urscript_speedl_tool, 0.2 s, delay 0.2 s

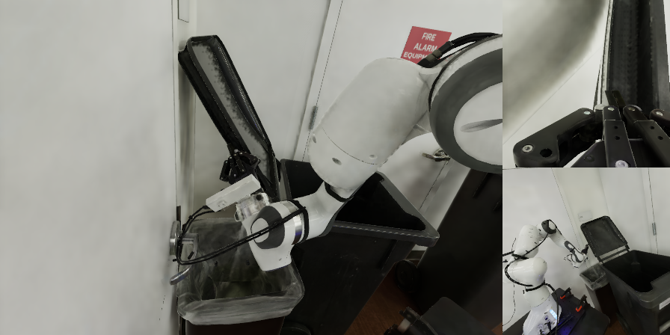R -22 289 656, -41 -50 76, 76 -64 -1, 3. Camera 591, 6 46 88, 99 -12 0

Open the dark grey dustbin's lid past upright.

speedl(in_tool([0.004, 0.020, 0.003, -0.04, 0.02, -0.05]), a=5)
rq_move(209)
